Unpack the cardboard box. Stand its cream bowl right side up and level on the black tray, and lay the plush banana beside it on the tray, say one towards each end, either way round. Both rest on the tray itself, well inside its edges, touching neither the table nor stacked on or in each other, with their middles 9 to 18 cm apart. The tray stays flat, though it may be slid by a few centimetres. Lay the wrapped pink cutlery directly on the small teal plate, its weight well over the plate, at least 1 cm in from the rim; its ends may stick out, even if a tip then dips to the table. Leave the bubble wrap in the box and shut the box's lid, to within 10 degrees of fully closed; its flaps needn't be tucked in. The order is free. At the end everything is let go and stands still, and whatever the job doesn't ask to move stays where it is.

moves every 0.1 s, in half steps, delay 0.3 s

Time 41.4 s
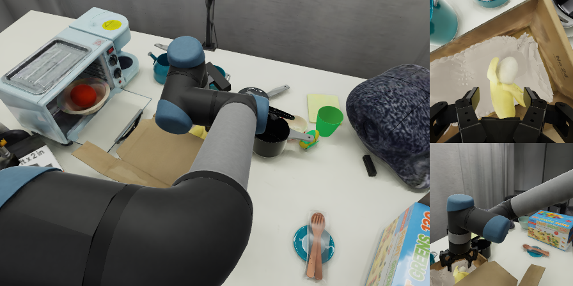C553 R490671399508597522557514419062

R502544509500500500460
R501530504500500500460
R500516502500500500460
R500510500
R500506500500500500460
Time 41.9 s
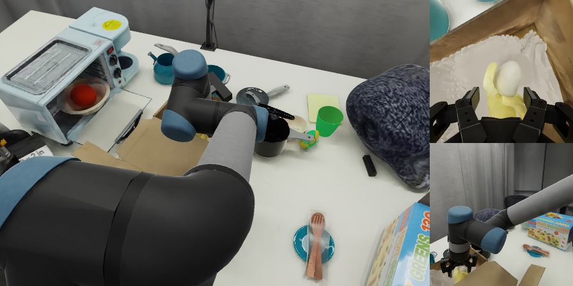C553 R491680401508597522556514419062

R498504498500500500463
R498504498500500500469
R498504498500500500469
R498502498498500500469
hold
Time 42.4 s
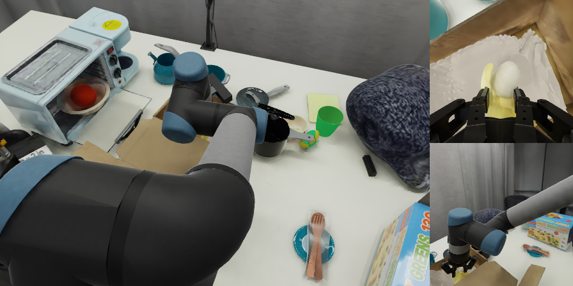C553 R492681402508597523556514419031

hold
hold
hold
hold
hold
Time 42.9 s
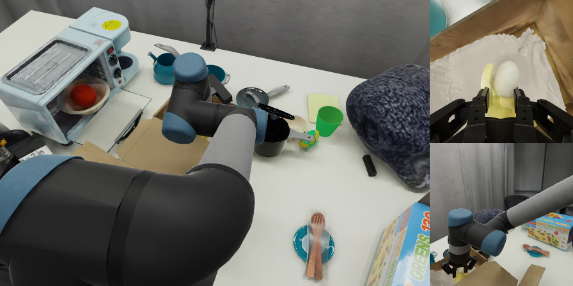C553 R492682401508597522556514419031

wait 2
R501482504
R503462507
R505434507
R505408507
R505364507
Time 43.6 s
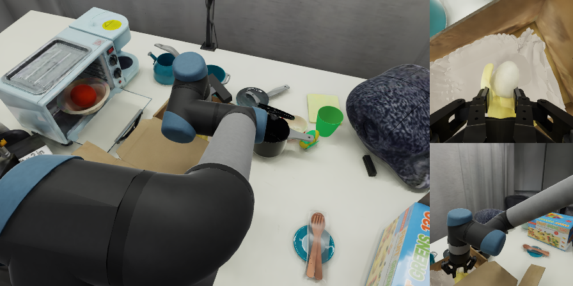C553 R491681401508597521556513418030

R504330503
R486320469502496500490
R469320434502492500490
R443360388500486500490
R423400349498482500490
